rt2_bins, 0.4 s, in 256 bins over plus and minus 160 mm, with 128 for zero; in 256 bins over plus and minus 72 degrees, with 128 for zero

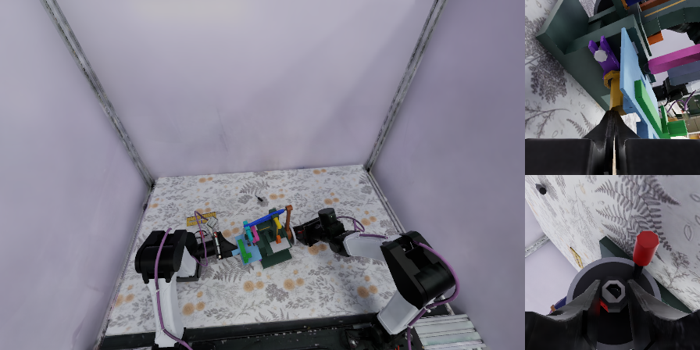R 372 -107 56, 62 42 -66, -66 -17 -73, 26. L 316 120 54, 24 -97 -4, -40 -13 90, 0. Camera -95 53 879, 70 -5 -72, -9 -100 -2

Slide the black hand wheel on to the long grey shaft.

0 129 128 127 128 128 129 194 128 128 128 128 128 128 255
